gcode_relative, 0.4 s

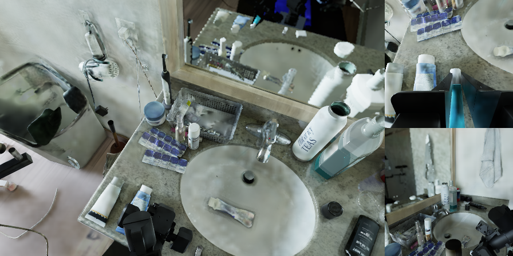R 258 145 40, 68 25 -69, 6 -95 -29, 11. Camera 153 1 755, 47 21 -86, 40 -92 0

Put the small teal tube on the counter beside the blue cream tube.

G91 G1 X-5.5 Y1.4 Z-17.2 A-0.1 B0.0 C0.5 S32.3
